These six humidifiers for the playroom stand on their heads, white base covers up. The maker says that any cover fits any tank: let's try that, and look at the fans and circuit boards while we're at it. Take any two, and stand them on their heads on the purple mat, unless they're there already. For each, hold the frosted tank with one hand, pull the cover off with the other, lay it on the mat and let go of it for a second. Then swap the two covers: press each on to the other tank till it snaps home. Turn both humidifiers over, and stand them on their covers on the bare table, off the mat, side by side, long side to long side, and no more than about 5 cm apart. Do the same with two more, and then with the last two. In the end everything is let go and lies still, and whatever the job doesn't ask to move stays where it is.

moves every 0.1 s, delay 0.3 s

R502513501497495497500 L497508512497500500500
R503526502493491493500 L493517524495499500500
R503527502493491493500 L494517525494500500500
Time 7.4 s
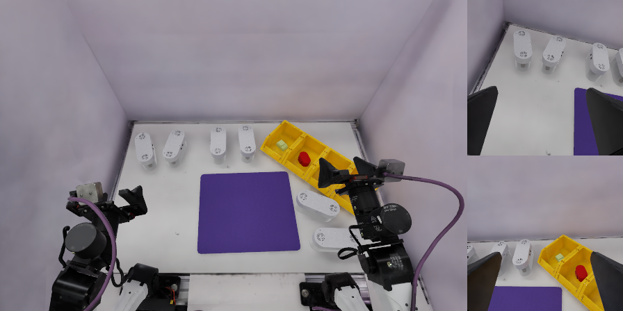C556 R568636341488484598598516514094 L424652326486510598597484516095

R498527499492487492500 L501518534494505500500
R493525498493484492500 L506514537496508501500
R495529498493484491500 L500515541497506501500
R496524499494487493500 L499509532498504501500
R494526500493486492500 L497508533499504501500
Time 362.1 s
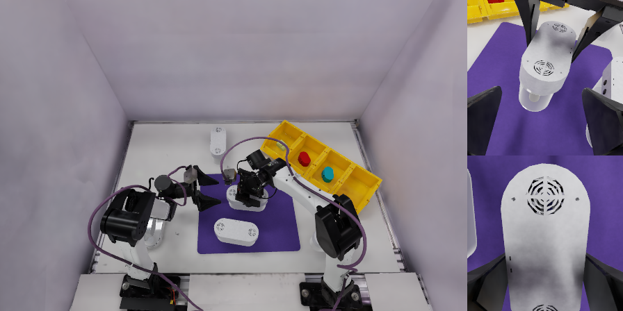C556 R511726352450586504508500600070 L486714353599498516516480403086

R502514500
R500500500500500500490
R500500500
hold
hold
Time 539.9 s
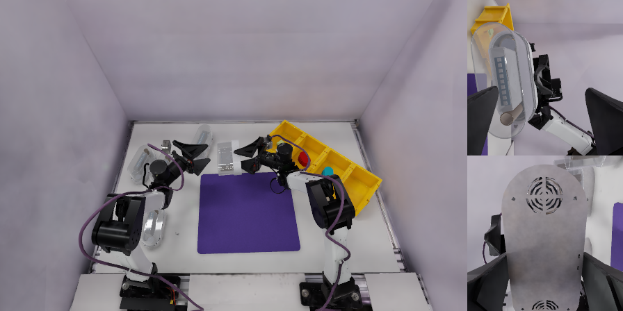C556 R500708388410510542506599488070 L473694386563499578500400499093

R505469501510504504490 L500519506496498501500
R504470501510503504490 L500512504497498501500
R503475501509502503490 L501504502
R502485501506501502490
R502498501 L500498500
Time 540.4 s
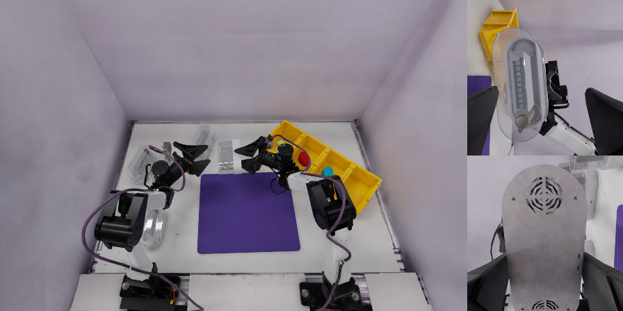C556 R501703388411506545503600492070 L473699388561503579500400503093

R502507502 L500498500
R501510502497500499490
R501509502497500499490 L500498500
R500509501497500499490
R499509501497500499490
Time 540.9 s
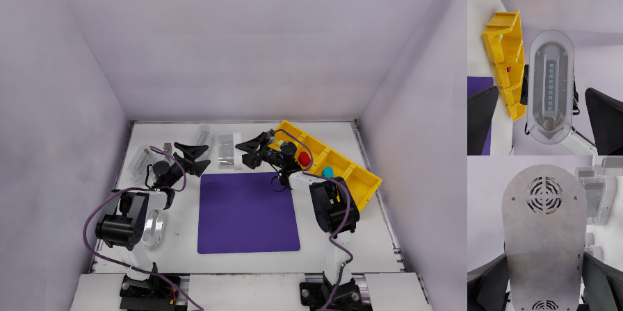C556 R502697388411501546500600499070 L473699388560503580500400503093

R499509500497500499490
R499508501
R499508500
R499507500
R499506500 L500498500
R499505500 L500497500
R499505500 L500497500
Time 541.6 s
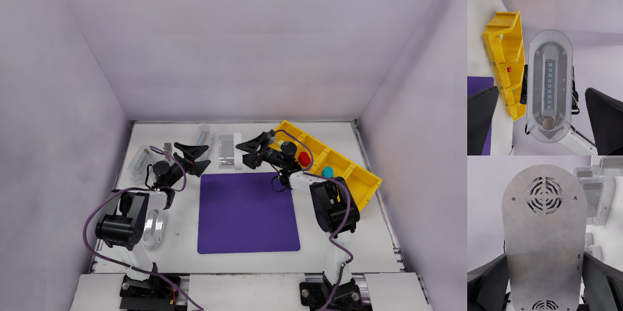C556 R502698388411502546501600498070 L473700388560503580500400504093

R499504500 L500497500
R499504500 L500497500
R499503500 L500497500
L500497500
L500497500
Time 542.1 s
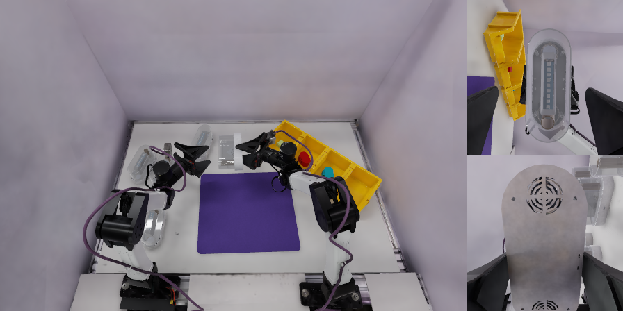C556 R502699389411502546501600497070 L473700388560504580501400504093

L500498500
hold
hold
hold
L505499503501501500500
